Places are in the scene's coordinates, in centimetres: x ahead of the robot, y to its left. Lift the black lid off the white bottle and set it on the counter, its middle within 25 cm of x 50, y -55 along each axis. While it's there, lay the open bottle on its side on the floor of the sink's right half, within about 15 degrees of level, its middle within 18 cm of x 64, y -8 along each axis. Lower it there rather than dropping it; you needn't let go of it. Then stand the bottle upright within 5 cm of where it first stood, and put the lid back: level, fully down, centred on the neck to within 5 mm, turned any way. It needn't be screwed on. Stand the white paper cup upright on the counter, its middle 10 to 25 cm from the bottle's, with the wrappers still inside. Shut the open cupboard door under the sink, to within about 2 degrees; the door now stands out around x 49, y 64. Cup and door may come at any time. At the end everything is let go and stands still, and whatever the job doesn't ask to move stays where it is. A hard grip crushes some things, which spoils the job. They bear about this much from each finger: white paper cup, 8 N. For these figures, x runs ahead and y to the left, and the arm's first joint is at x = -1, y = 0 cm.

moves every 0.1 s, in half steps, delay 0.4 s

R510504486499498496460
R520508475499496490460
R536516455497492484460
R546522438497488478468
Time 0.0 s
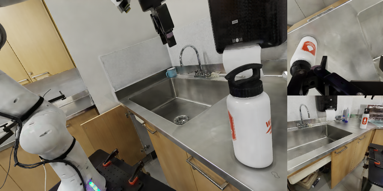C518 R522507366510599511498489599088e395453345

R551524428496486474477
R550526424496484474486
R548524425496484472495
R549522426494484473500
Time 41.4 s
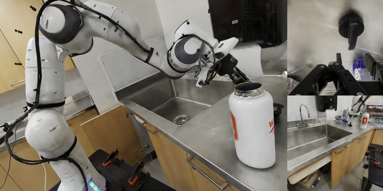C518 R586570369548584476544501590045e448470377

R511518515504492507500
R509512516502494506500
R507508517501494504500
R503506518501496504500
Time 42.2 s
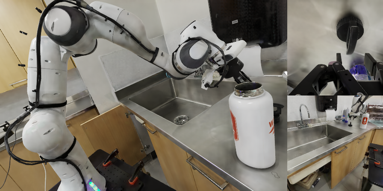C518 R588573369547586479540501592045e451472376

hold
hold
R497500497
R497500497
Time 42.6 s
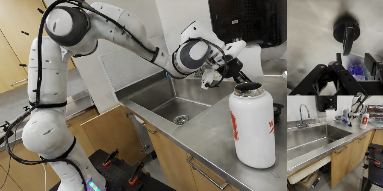C518 R589574372547586481538500592045e452472376

hold
hold
hold
hold
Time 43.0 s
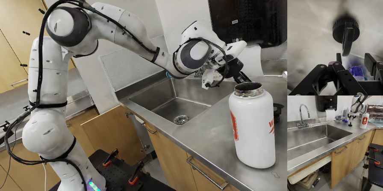C518 R589574371546587481538501592045e452473376

R506512498
R513526494500502500500
R524544490500504500500
R534558488
R538558488
R539554490499502496500
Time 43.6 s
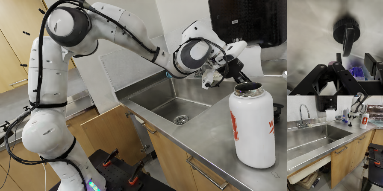C518 R588575371545587481539501592045e453474377

R539544492
R537538493500500494500
R532524496502500493500
R525512499502498493500
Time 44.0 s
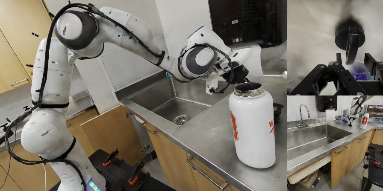C518 R591583369543588479541502591045e457478377

R520502502502498493500
R516498504500498494500
R514496504500498494460
R511498503500498494460
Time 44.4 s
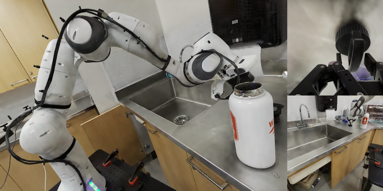C518 R594588368542588479542502591045e461482378

R509500501500498494460
R506502500501498496468
R501502498499500498477
R499500498500500500483
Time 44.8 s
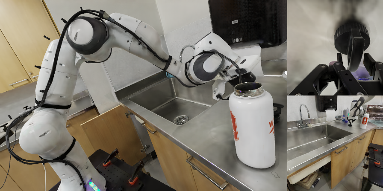C518 R595588368543588479541501591033e462483378

R498500499500500500484
R498500499500500500484
hold
hold
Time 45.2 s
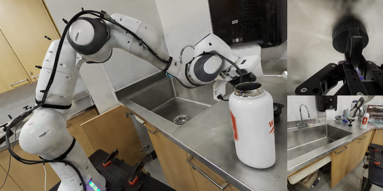C518 R596588368545587480541500591018e462483377

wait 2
R498470499
R498440499
R493402496
R486370496
R475348493
R464336492498502507490
R460332491498500507490
R457332490498500507490
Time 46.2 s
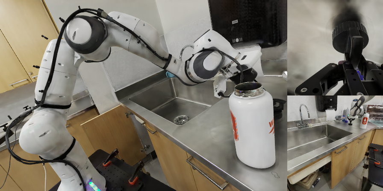C518 R598579367548586480540499591017e459480376

R453336483496500507490
R449338478496498507490
R436350463496492507490
R425362452495486506490
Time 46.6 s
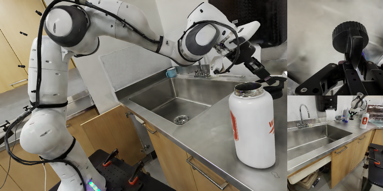C518 R596556366548586481540497591017e451471373

R415396440495480506490
R405428435496476507490
R401456436496476507490
R400476439499474509490
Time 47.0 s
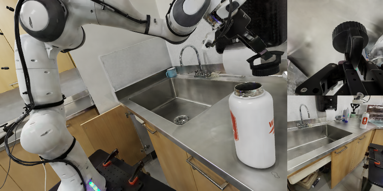C518 R591533362549586483537498593017e441464367

R398488441500472506490
R401494445502470506490
R404496446503470503490
R409496450502470501490
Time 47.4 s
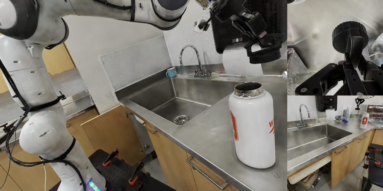C518 R582523352550586486527501596017e431458361

R419498460502472499490
R430498469502476499490
R447498485504484499490
R455498491504486499490
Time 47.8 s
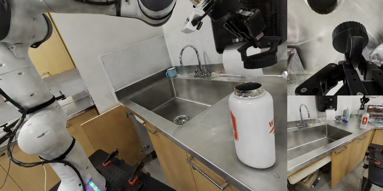C518 R571523342549587492513502599017e421455355

R462498491502488499490
R465498490502488499490
R467496489502490499490
R470496490502490499490
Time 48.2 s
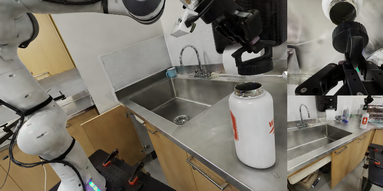C518 R564523336549587497504501600017e414453351

R470496492502492499490
R471496494502492499490
R473496494502492501490
R476496497504494501490
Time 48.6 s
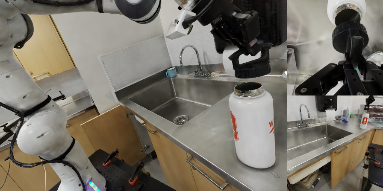C518 R561523334550587499499502600017e411453349

R481496500
R483496505
R483498507
R486498509
